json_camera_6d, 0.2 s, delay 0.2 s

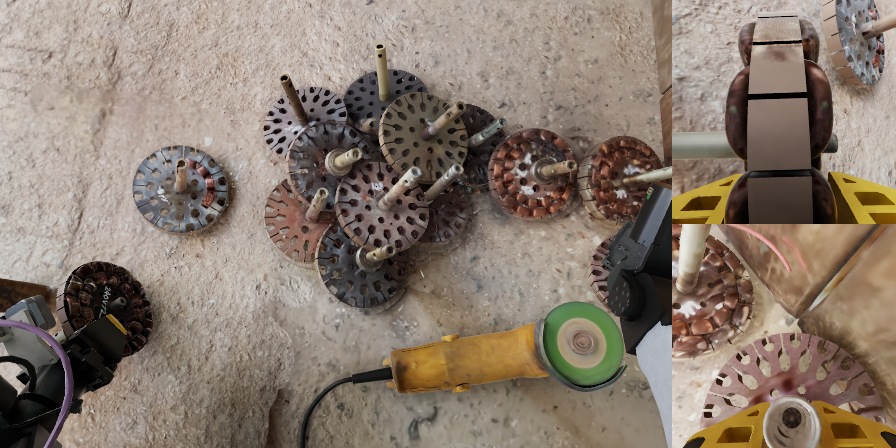R 412 39 676, 60 -12 79, 70 56 -45, 16. L -308 137 695, 11 -51 85, 82 -44 -37, 35. Camera 788, 0 -31 -95
{"right": {"position": [0.412, 0.039, 0.676], "rotation": [0.389, -0.818, -0.424, 0.696, 0.562, -0.446], "gripper": 0.016}, "left": {"position": [-0.308, 0.137, 0.695], "rotation": [-0.563, -0.739, -0.370, 0.819, -0.440, -0.367], "gripper": 0.035}}

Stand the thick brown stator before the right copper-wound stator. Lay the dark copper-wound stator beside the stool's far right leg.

{"right": {"position": [0.427, 0.094, 0.728], "rotation": [0.365, -0.876, -0.316, 0.626, 0.482, -0.613], "gripper": 0.000}, "left": {"position": [-0.340, 0.146, 0.684], "rotation": [-0.522, -0.737, -0.430, 0.852, -0.480, -0.210], "gripper": 0.072}}
